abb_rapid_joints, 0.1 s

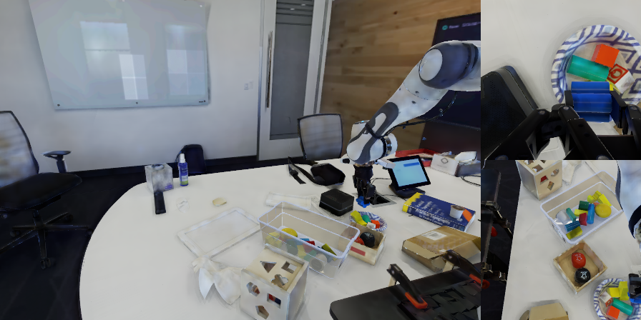R joints -16 49 0 -97 -18 143 -79, 620 -200 123, -8 -17 -98, -98 22 4, 42. Camera -151 621 662, 89 -29 -35, -30 -95 1
MoveAbsJ [-15.7,49.4,0.0,-96.8,-18.3,143.5,-79.3], vmax, fine, tool0;
g_MoveTo 42.5;

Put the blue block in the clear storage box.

MoveAbsJ [-16.5,48.1,0.9,-98.0,-17.9,142.9,-79.7], vmax, fine, tool0;
g_MoveTo 2.1;
